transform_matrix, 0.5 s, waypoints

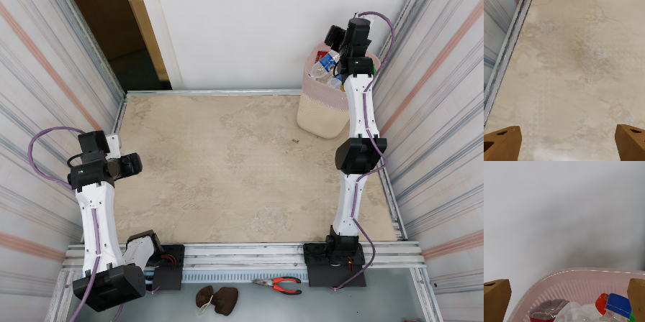R 647 -359 387, 94 -23 -26, -29 -93 -21, 80. L 231 377 238, 54 17 -83, 30 -95 0, 63. Camera -166 0 962, 49 0 -87, -1 -100 -1
right matrix: 0.188 -0.291 0.938 0.647 -0.276 -0.932 -0.234 -0.359 0.943 -0.215 -0.255 0.387; gripper: 0.080
left matrix: 0.790 0.299 0.536 0.231 0.247 -0.954 0.168 0.377 0.561 0.000 -0.828 0.238; gripper: 0.063

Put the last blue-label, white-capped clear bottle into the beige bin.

right matrix: 0.352 -0.263 0.898 0.598 -0.227 -0.955 -0.191 -0.347 0.908 -0.136 -0.396 0.384; gripper: 0.087
left matrix: 0.788 0.291 0.543 0.230 0.240 -0.957 0.163 0.377 0.567 0.002 -0.824 0.237; gripper: 0.064
